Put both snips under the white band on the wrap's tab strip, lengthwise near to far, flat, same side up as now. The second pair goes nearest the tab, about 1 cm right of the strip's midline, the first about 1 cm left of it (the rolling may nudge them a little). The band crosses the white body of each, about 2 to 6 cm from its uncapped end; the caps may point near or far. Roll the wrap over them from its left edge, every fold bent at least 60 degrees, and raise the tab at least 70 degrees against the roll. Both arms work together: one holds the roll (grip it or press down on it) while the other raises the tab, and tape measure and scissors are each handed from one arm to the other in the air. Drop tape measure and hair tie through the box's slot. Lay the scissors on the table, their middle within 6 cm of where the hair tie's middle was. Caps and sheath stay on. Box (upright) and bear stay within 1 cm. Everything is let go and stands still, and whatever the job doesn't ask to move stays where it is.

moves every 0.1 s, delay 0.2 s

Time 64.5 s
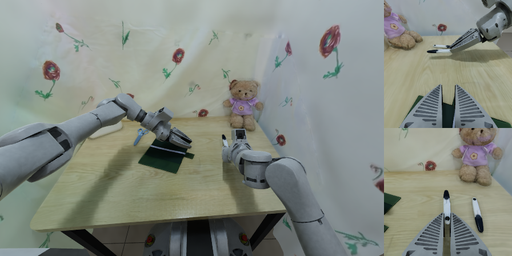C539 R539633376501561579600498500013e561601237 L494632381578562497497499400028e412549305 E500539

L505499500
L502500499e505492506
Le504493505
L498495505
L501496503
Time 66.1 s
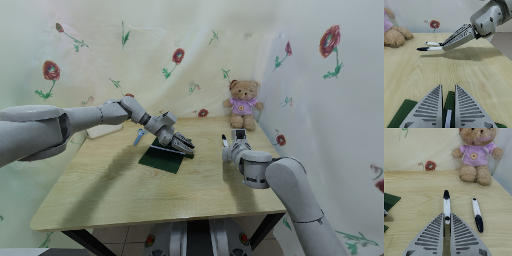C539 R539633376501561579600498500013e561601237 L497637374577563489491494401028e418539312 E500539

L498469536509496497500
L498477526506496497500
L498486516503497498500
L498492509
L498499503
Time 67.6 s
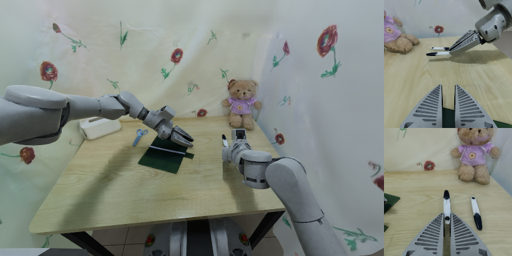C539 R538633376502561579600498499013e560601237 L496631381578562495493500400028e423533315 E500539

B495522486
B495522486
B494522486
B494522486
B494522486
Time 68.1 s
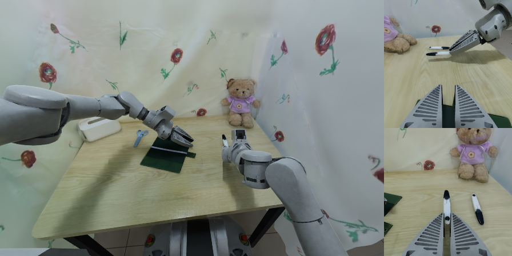C539 R540633380502561579600498499013e561601240 L498631385578562494493500400028e424533319 E500539

B494522486
B495522486
B495522486
B495522486
B494522486
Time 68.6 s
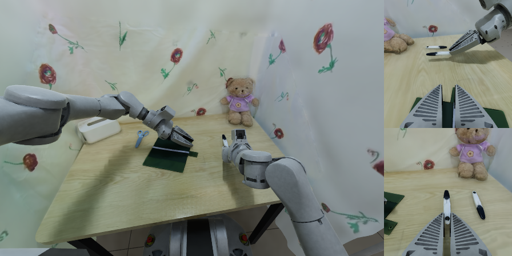C538 R546633383503561579600498498013e565601243 L504631388578562493492500400028e429533324 E500539

B494522486
B494522485
B494522486
B494522486
B494521486
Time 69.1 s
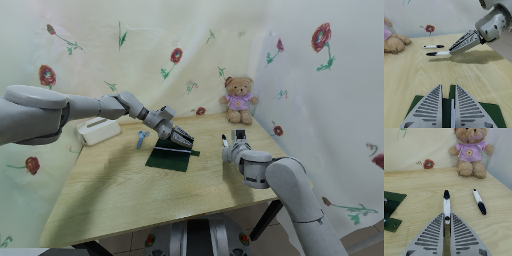C539 R543633377502561579600498498013e563601237 L501631382578562494492500400028e427533317 E500539

B494521486
B494521485
B495522485
B495522486
B495522486
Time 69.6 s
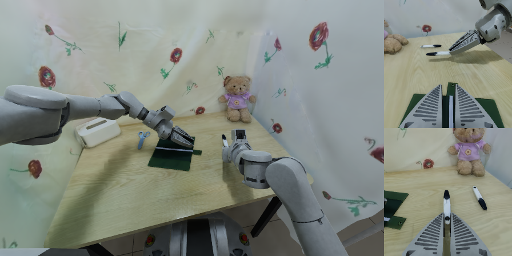C540 R543636376503561579600498498013e562604236 L500633381578562493492500400028e426535317 E500539

B494522486
B494522486
B494522486
B494522486
B494522486
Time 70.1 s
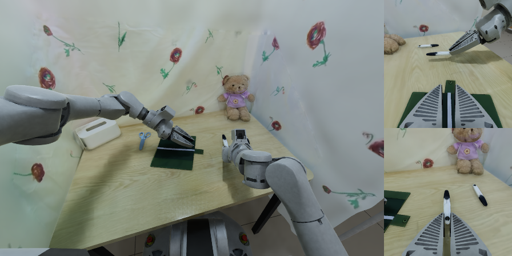C539 R543634378502561579600498498013e563602238 L501632383578562494492500400028e427534318 E500539

B494521486
B495517490
B496512494
B497507497
hold
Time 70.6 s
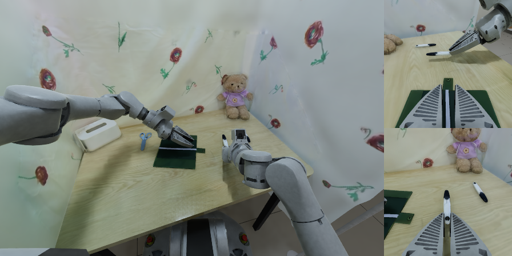C539 R542636377503561579600498498013e562604237 L500634382578562494492500400028e426536318 E500539

hold
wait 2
R488500490 L504505500
R476501481500498500490 L509510500
R477502481 L510511498
R480501481 L509510498
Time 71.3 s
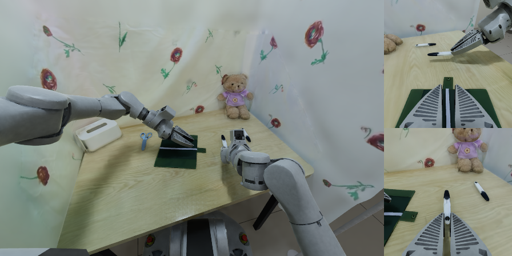C539 R539636375502561579600498499013e561604236 L501635383578562494492500400028e427536318 E500539

R475500478500499500490 L509511499
R478501480 L508510499
R480501481501499500490e487495477 L505510498
R475501478e484493474 L503510498
R474502479499498502490 L502509497
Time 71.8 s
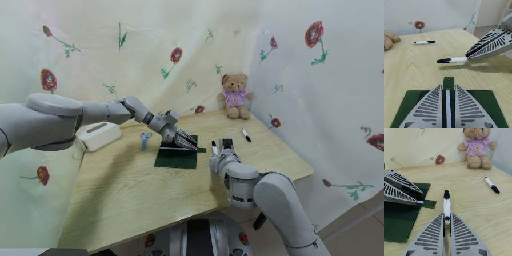C539 R528636365500561579600498502013e558603227 L504640383578562494493500400028e432541318 E500539

R478501481 L502506497
R475501478500499500490 L502503498
R478501481e487492479 L502502498
R480504486500499500490e484491482 L502501498499501500472
R475506487 L501500498499501500472
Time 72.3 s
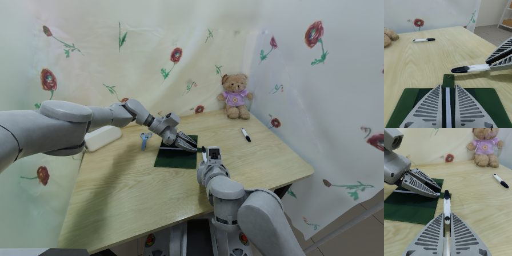C539 R515636355498561579600498504013e554600218 L504643383578562494492500400028e436544318 E500539

R478507490 L502501498500500500492
R487504494 L502501498500500499493
R489504497e489495493 L498501499500500500493e503500500
R490505499e487494494
R487506498500499501490
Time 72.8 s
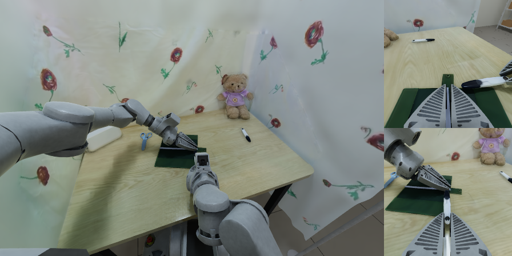C539 R506638351497561579600498505013e549598213 L504643383579562494492500400009e437545318 E500539

R493503499e500500501 Le500500500
R494502499
R493502500
R494501500e500501503 Le500500500
R495501500
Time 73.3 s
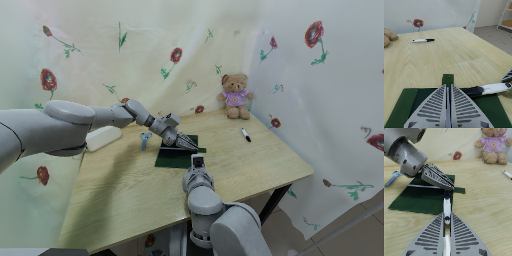C539 R503639350496561579600498506013e546597212 L505643383579562494492500400009e437545318 E500539

R496501500e501501503 Le500500500
R495501500
R494501500
R494501500e500501502 Le501500500
R494501500
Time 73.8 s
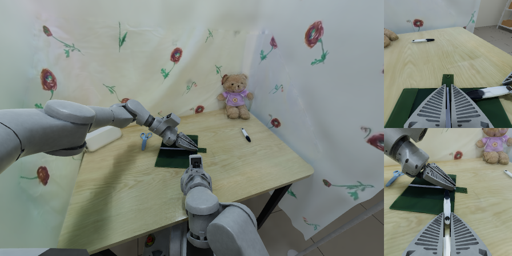C539 R501640351496561579600498506013e546597213 L505643383578562494492500400009e437545318 E500539

R495501500e500501502 Le500500500
R497501500
R498500500
R498500499
R498500499
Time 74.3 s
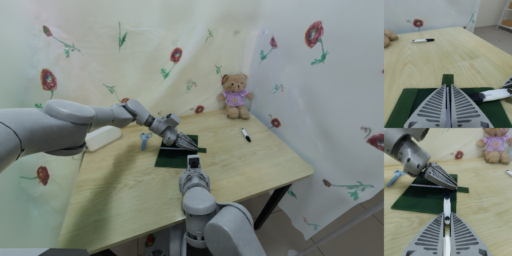C539 R500640351496561579600499506013e546597214 L505643383578562494492500400009e438545318 E500539

hold
hold
hold
Re511506509
Re522511518
R503498503e527512523
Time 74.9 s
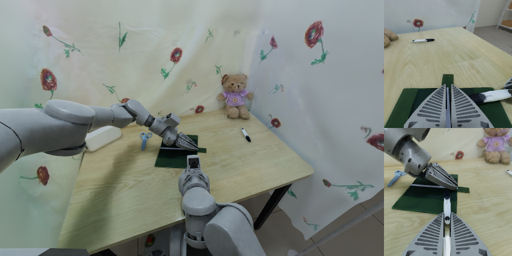C539 R499641350496561579600499506013e547598215 L505643383579562494492500400009e438545318 E500539

R502499502
R504500502
R503501500
R503501500
hold
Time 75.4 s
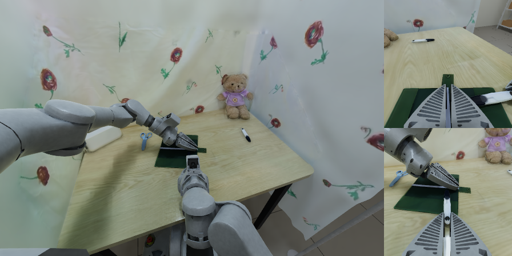C539 R499640351496560580600499506013e553600219 L505643383579562494492500400009e438545318 E500539

hold
hold
hold
hold
hold
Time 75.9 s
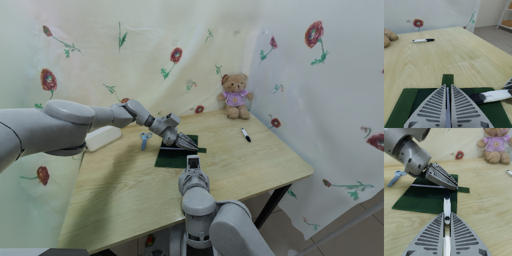C539 R500640351496561579600499506013e554601221 L505643383578562494492500400009e438545318 E500539

R501505506499500499490
R502509512498501499490
R502506509e482497498 L500496500
R500502503e482494490 L500492500
R497503508499503500490 L499488501
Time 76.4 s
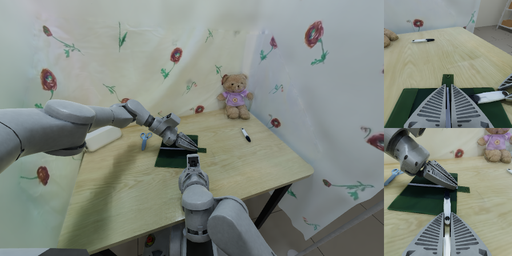C539 R500642353497561579600498505013e552601223 L505643382579562494492500400009e437544318 E500539

R496502520500505500490 L500486503
R497500528500505500490 L500490503
R499500530500505500490e472495520 L500494503
R500500519500504500490e484497513 L500497502e502498501
R498500514500503500490 L500498502
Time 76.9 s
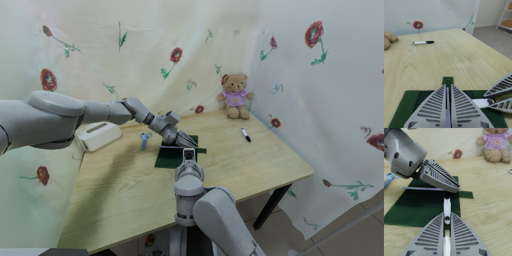C539 R498643362501562579600498500013e542600227 L505640382578562493492500400009e433540319 E500539

R500500517500503499490 L503494503
R499500518500503500490 L503494503
R501500511 L502496502
R501500509 L502497501
R502500510500502500490
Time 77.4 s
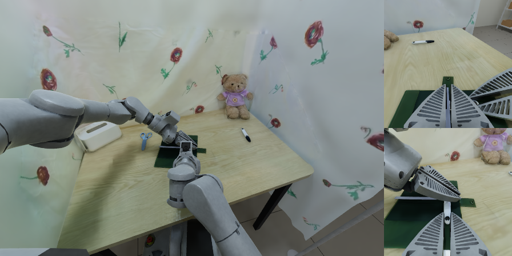C539 R497643370505562579600498495013e536598233 L504640382578562494492500400009e433540319 E500539

R502500510
R502500508500502500490
R502500507e490496504
R502500507500502499490e490496504
R501501505
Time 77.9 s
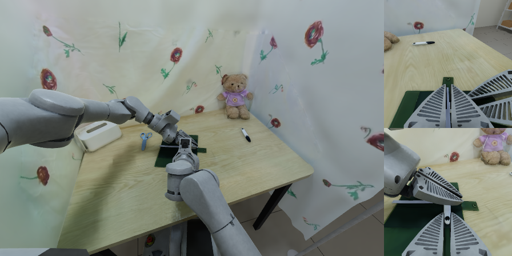C539 R496643374507561579600499492013e534598237 L505639382578562494492500400009e433539319 E500539

R502500506
R502500505
R502500502e494497500
R502500501e495497499
R502502499
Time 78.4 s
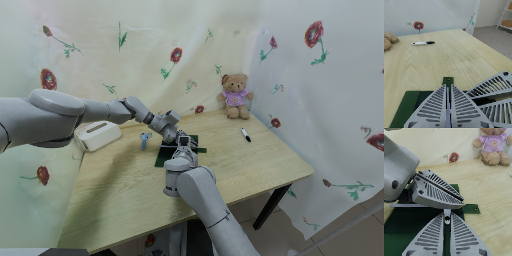C539 R496642376508561579600498491013e531597238 L505639382578562494492500400009e433539319 E500539

R502502499
R502502499
R502502499
hold
hold
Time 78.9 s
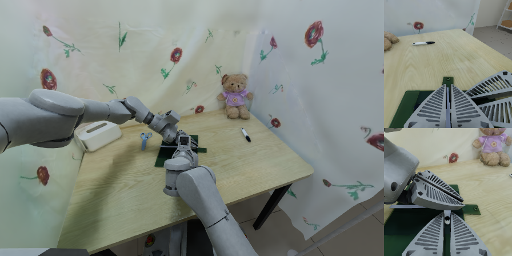C539 R496643376508561579600498491013e530596238 L505639382578562494492500400009e433540319 E500539

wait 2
R500500500500501500514 L499501500
R500500500500501500509 L499503501
R500500500500500500507 L499503500
hold
Re503502503 Le501501500
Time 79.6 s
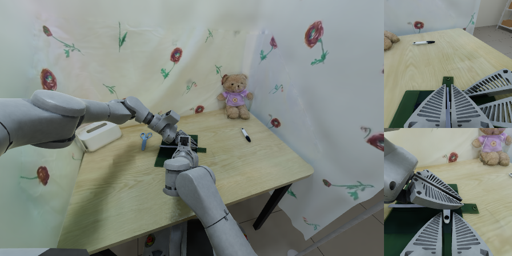C539 R497643376509562578600498491021e530596237 L504640383578562494492500400009e434540319 E500539

R499496488500496501500 L500502500
R499491476500491500500 L500503500
R509487476499490500500 L500503499
R520483484499492500500
R520485491500495500500e506501489
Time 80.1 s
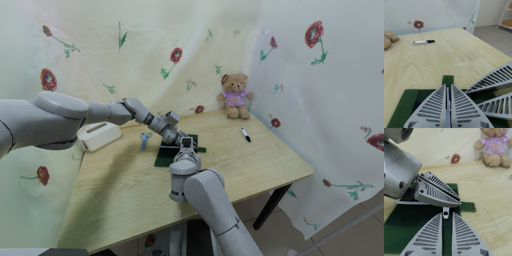C539 R498640371503561579600498498021e535598234 L504641383578562494492500400009e435541319 E500539

R521492499500497500519e504501494
R528497505499498500519
R532496509500498500510
R531496512
R530498513
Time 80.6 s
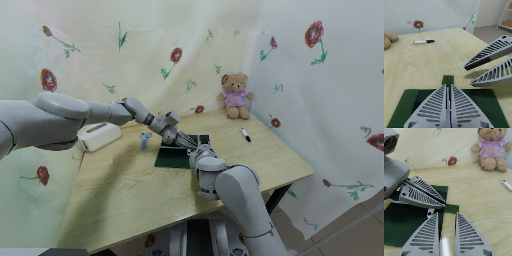C539 R511635370498562579600498504038e541600232 L504641382578562494492500400009e435541319 E500539

R530498514
R517497508
R517497509
R524498512500498501500
R532497514e528505518
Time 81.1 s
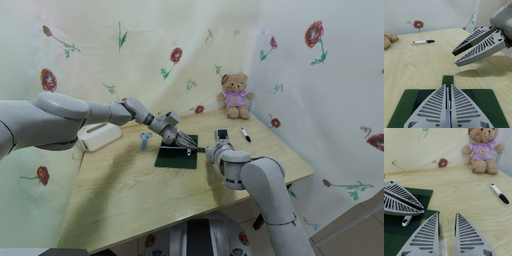C539 R526635376498562579600498504039e549602236 L504641382578562494492500400009e435541319 E500539

R517497508e522503513
R521497510
R527498513500499500500
R532499515
R517500509
